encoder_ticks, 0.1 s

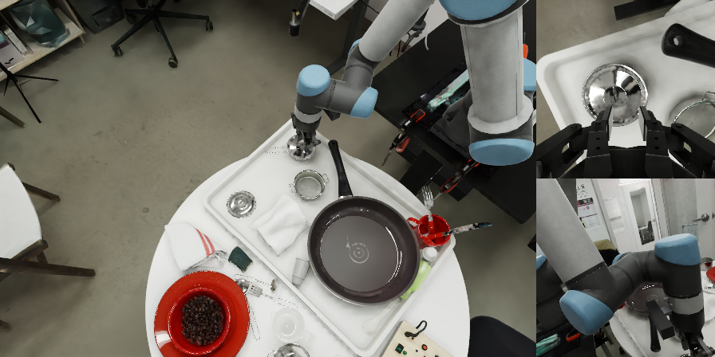R joints -240 -58 131 -164 -91 133, 333 -321 95, -1 -2 -100, 23 97 -2, 30. Camera 795 44 1017, -28 -33 -90, -74 67 -1
-684,1390,3535,188,1014,3564,30

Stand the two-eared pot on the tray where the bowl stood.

-642,1400,3526,192,1006,3664,30
